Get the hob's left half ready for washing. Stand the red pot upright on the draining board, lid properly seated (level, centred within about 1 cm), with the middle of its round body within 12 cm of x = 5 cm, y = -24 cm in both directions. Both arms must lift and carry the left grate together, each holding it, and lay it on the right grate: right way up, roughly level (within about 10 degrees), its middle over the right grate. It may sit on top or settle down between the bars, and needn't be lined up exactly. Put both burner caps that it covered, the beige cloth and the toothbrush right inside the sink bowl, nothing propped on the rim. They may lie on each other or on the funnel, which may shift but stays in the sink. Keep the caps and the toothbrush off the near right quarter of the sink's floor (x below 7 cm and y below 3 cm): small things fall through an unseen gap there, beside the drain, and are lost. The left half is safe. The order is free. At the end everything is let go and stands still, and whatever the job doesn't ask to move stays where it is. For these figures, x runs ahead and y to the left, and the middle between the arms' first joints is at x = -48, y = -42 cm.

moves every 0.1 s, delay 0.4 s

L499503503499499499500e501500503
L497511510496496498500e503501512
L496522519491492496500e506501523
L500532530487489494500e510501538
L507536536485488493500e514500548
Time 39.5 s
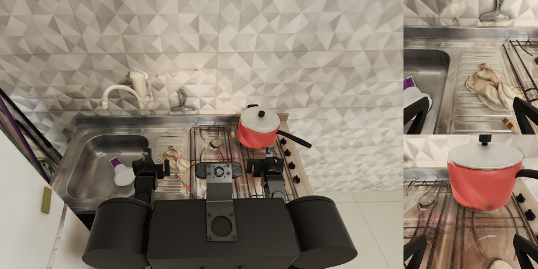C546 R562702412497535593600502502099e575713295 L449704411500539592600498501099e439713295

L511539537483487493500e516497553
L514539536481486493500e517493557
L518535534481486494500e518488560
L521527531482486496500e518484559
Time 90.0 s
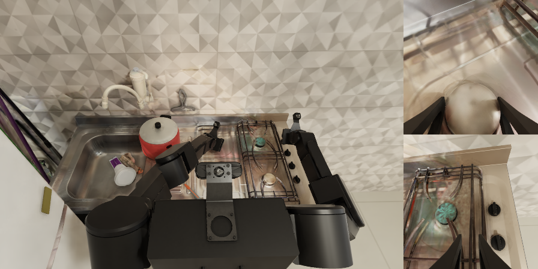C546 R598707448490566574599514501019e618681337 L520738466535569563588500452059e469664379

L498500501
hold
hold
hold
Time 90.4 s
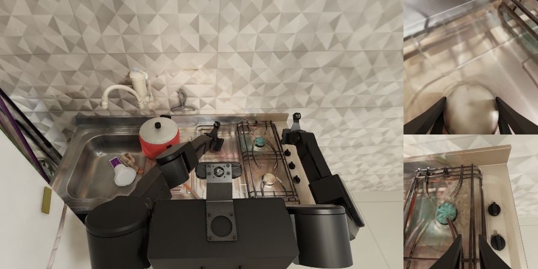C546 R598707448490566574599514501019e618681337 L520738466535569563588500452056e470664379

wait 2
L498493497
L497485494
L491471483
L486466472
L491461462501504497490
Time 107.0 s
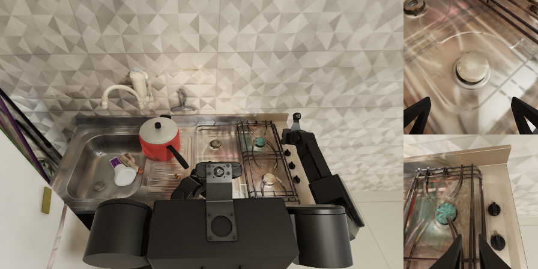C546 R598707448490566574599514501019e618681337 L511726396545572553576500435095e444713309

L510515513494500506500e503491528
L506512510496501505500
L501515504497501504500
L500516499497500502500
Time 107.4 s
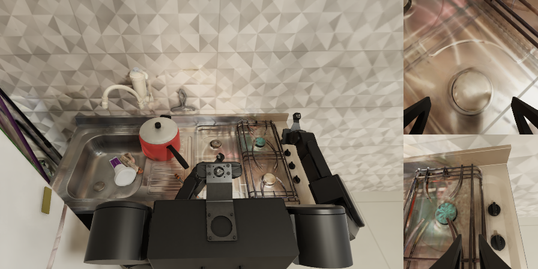C546 R598707448490566574599514501019e618681337 L517729404540579546576499435095e452712321

L500515499
L500514499e493497507
L499515499e491497508
L496515500499502504500
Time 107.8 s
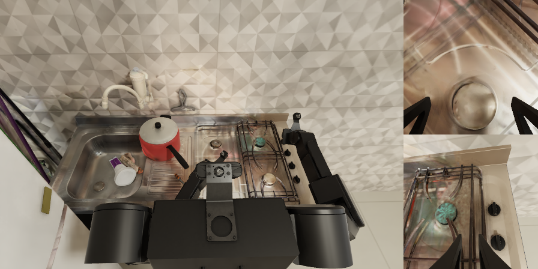C546 R598707448490566574599514501019e618681337 L520732408536583542576500435095e453709329

L490514503499500504500
L491511503499499503500
L493508502
L494507502
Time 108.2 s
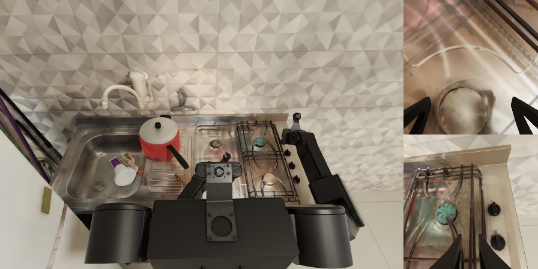C546 R598707448490566574599514501019e618681337 L523735407538583541575498434095e453709330

L494507502
L494507502
L495505501
L496503501
hold
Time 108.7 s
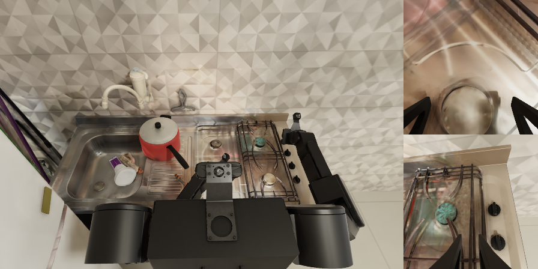C546 R598707448490566574599514501019e618681337 L522736408537583541576498435095e452709330

hold
hold
hold
L500500500500500500460
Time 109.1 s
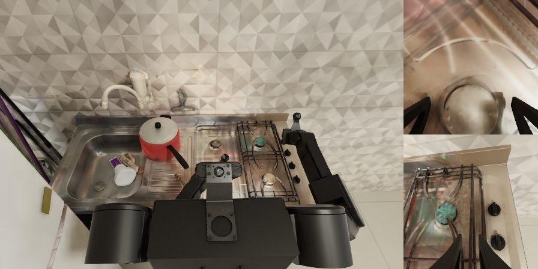C546 R598707448490566574599514501019e618681337 L521738408536584540576499435095e451709331

L500500500500500500460
L500500500500500500460
L500500500500500500460
L500500500500500500460
L500500500500500500460
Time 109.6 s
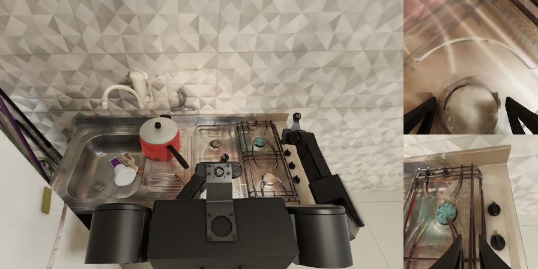C546 R598707448490566574599514501019e618681337 L521738408535584540576499435081e451709331

L500500500500500500460
hold
hold
hold
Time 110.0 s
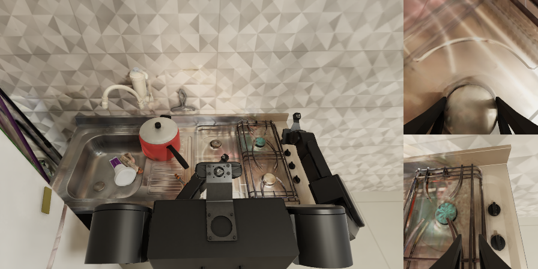C546 R598707448490566574599514501019e618681337 L521738408536584540576499435057e451709331

hold
L498492497
L496484494
L488481484502495499490
L480482474504490498490
L485490469503491496490
L482492472502490496490e489508465
L472488482504486497490e487506468
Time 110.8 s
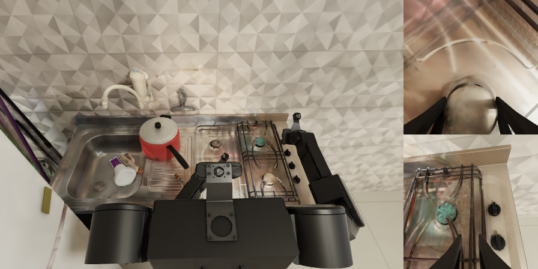C546 R598707448490566574599514501019e618681337 L520735408534584541577500436057e451709330

L475488486505489498490
L478491486502490496490
L469491493502487497490
L465489498503487498490
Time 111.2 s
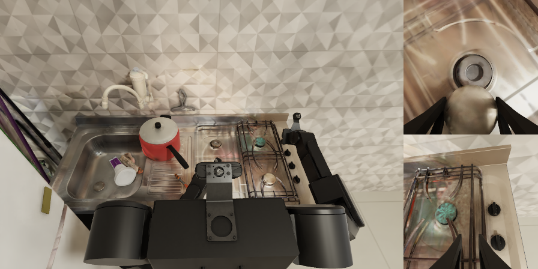C546 R598707448490566574599514501019e618681337 L511732399528582549586501449057e448712318

L466491498503488498490
L465491499503487499490
L464491499502487499490
L464491501502487498490
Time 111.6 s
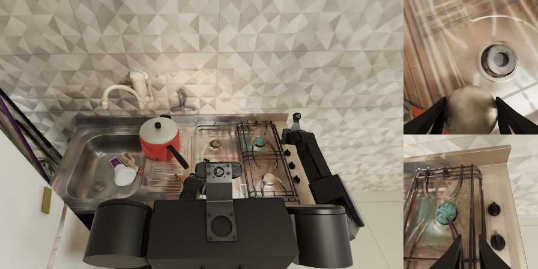C546 R598707448490566574599514501019e618681337 L500729397521580557593501464057e444713310

L462492501502486499490
L461493501502486499490
L462494501501487499490
L461496501501486499490
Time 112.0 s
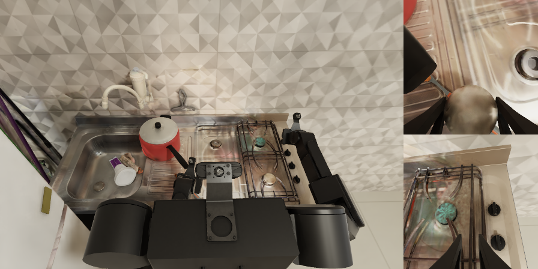C546 R598707448490566574599514501019e618681337 L487726398511578562598501481057e441713306

L462496501501486499490
L463498500501487499490
L461499501501486499490
L463500501500486500490
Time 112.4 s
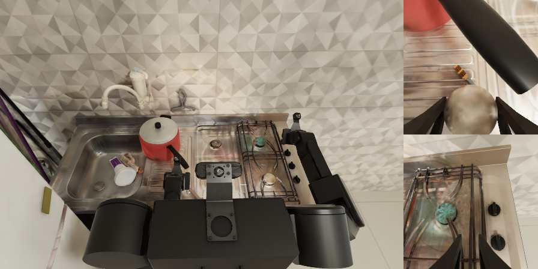C546 R598707448490566574599514501019e618681337 L474725400502577564600500497057e440713304

L463502501499486500490
L463505502498486499490
L464504504499487499490
L464502506500487499490
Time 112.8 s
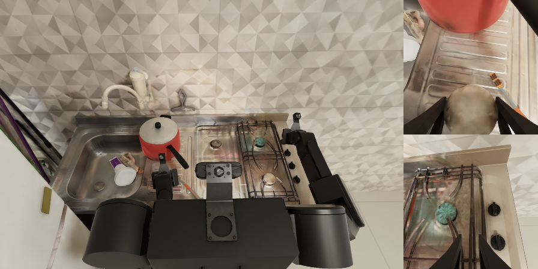C546 R598707448490566574599514501019e618681337 L458723402489575565598499518057e439713303

L462504505499485499490
L464504504499487499490
L465505504499487499490
L462506503499485499490
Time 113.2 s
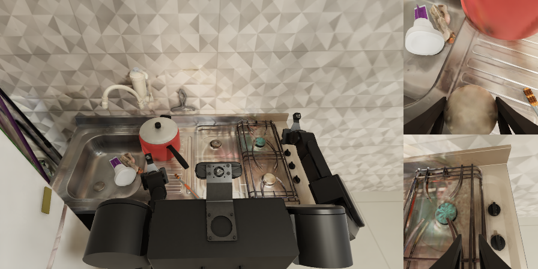C546 R598707448490566574599514501019e618681337 L445725403478577560593498536057e439713303

L466507504498487499490
L466507504498487499490
L462507504498485499490
L465507503498487499490
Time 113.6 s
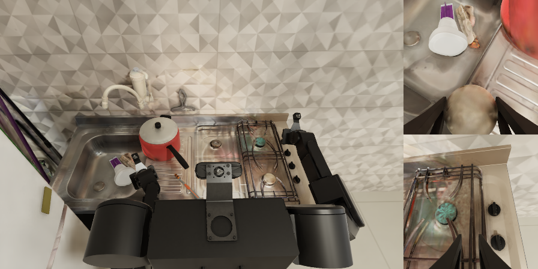C546 R598707448490566574599514501019e618681337 L431727404469578554585497553057e438712306

L465507503499487499490e502498514
L464509502498485498490e502498516
L468510502498486498490
L471510504498488498490
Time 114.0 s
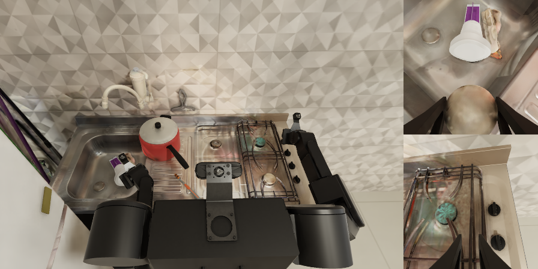C546 R598707448490566574599514501019e618681337 L420730406462580547575497566057e438712311

L467511502498486497490
L466510502498487498490
L468513503498488497490
L470521502497488496490
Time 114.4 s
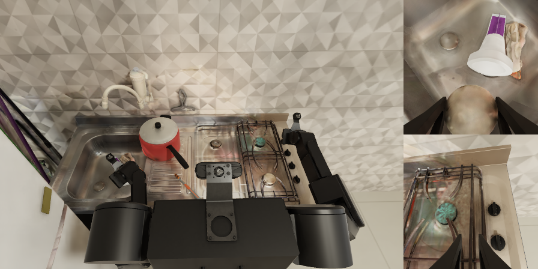C546 R598707448490566574599514501019e618681337 L405732408454581537560498580057e437710318

L468525500496487495490
L473529500496489494490
L478533500496492493490
L483537500495493492490
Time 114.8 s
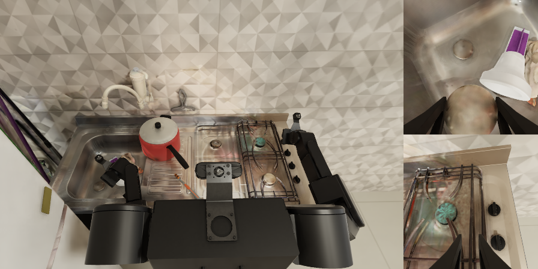C546 R598707448490566574599514501019e618681337 L393737410451583527546498589057e435708326

L489526497496495495490
L493523498497497495490
L496524499499499495490
L496525498497498494490
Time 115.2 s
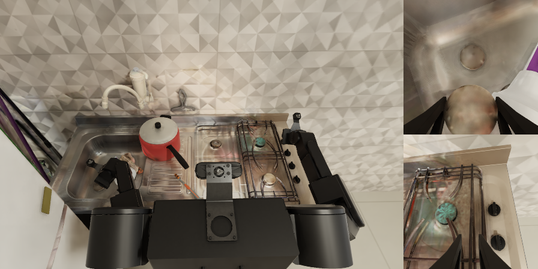C546 R598707448490566574599514501019e618681337 L382747411453587518534499594057e432704334

L496521497498498495490
L497517499499499495490
L498511498499499497490
L498509498499498498490
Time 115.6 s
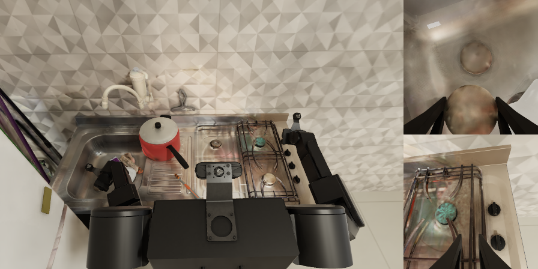C546 R598707448490566574599514501019e618681337 L379756412458590514531500595057e430701339

L499508500500499497490
L500508500500499497490
L498508499500499498490
L500509499499499497490
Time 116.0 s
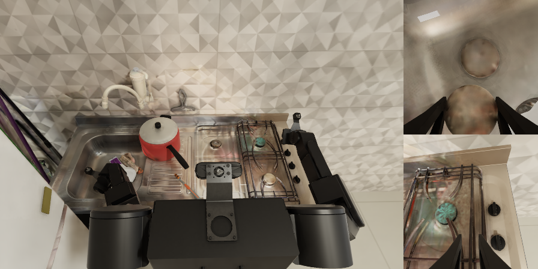C546 R598707448490566574599514501019e618681337 L378762411461591512531501595057e428699341

L500508499499499497490
L500504500
L500502499
L501502499
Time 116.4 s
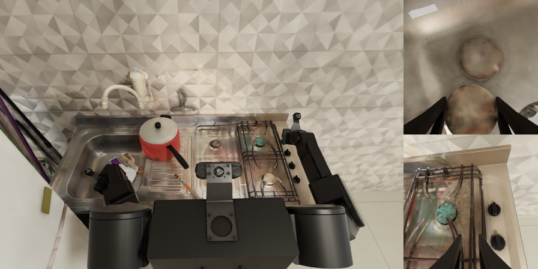C546 R598707448490566574599514501019e618681337 L378765412463592511531501595057e427697343

hold
hold
L501501499501499499518
L501501500501499500518
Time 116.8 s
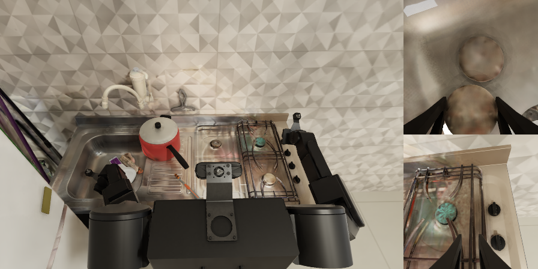C546 R598707448490566574599514501019e618681337 L377766412464593510530501595057e426696344

L500500500500500500516
hold
hold
hold
hold
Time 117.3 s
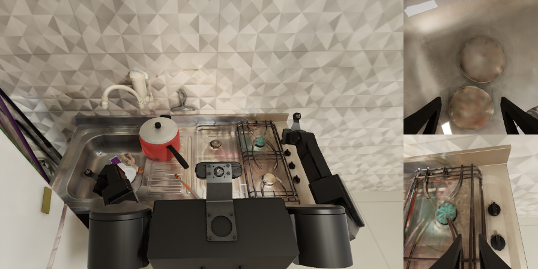C546 R598707448490566574599514501019e618681337 L377766412464593511530500596071e426696344

L503494500501500501500
L505488499501500503500
L505474499503500507500
L514470497503501508500
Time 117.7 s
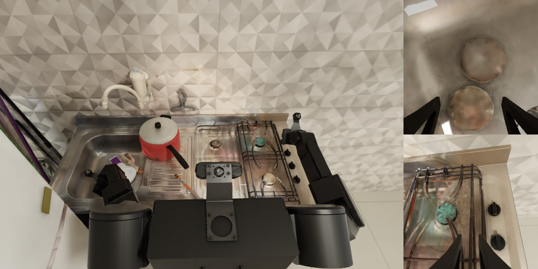C546 R598707448490566574599514501019e618681337 L377766411465593511530500596072e426696344

L518462498504502510500
L517454499505502511500
L515453501506502511500
L515457501505501510500
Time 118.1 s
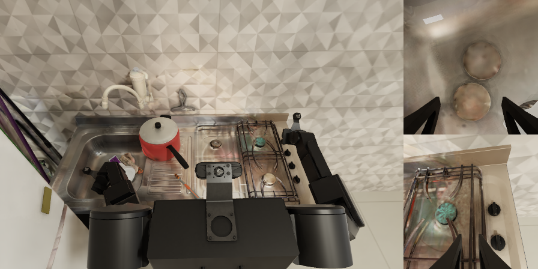C546 R598707448490566574599514501019e618681337 L378759411461592511528500596072e428698341

L513471499503501507500
L512482500503502504500
L507494496
L505501496
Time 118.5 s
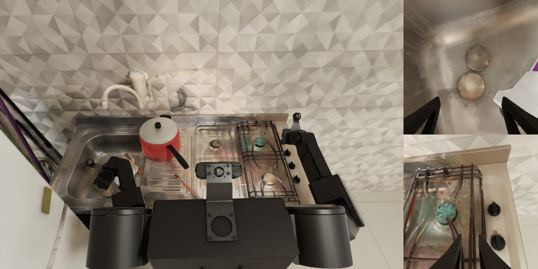C546 R598707448490566574599514501019e618681337 L383744410450586514528501596072e433703335

L504503496
L504503496
L504503496
L504503496
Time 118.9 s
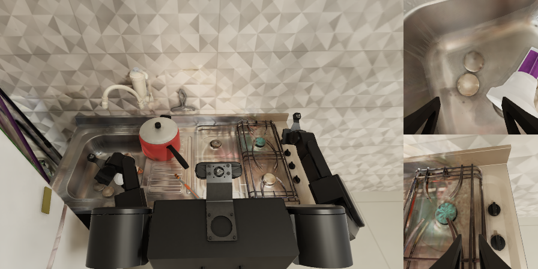C546 R598707448490566574599514501019e618681337 L386735411445582517529499596072e435704334

L503503497
hold
hold
hold
hold
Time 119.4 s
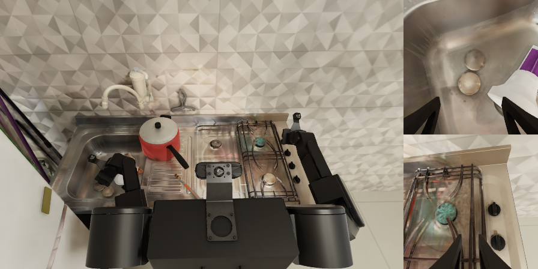C546 R598707448490566574599514501019e618681337 L386735410445582517529500596072e435705333

L504499501500502502500e501501497
L515497502500509505500e502505489
L535495504500519509500e505510476
L558494502501527511500e508514464
L582493499502534511500e510515456
L601490491504539509500e511514451
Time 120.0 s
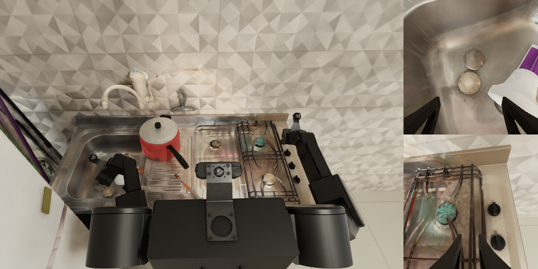C546 R598707448490566574599514501019e618681337 L387735410444581518530500595072e435705333

L615488480505540505500e512511448
L620484467506539501500e512508448
L615479459506536496500e512505452
L598474456506529494500e511502458
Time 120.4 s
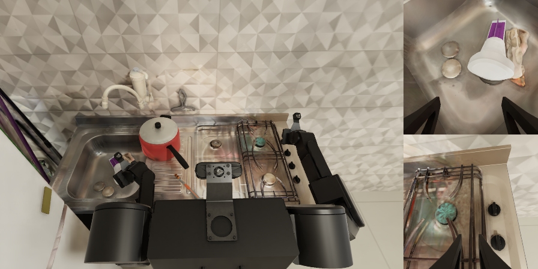C546 R598707448490566574599514501019e618681337 L414734411445572542567508574072e439710317

L573474463505521494500e509500469
L544481477504513495500e505499482
L515490492503505498500e501500493
L501497499
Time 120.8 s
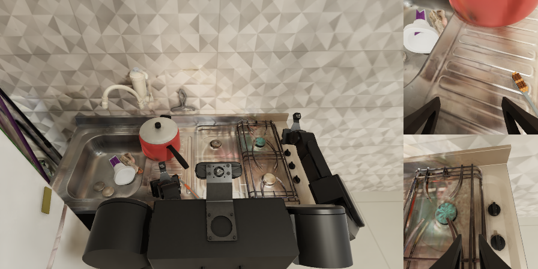C546 R598707448490566574599514501019e618681337 L460729397475568568595506529072e443714297

L498500501
L498500501
L498500501
L498500501
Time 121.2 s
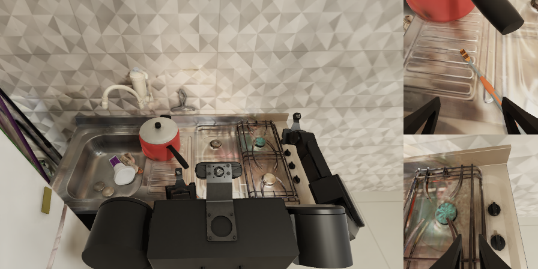C546 R598707448490566574599514501019e618681337 L477724389489566574599500514072e446714290

L498500501
L498500501
L504504503498496500485
L510508505497492499485
L523516508495488497492
L526521511493485498500e540503526
L521515510495492498500e518501527
L518513512497497501500
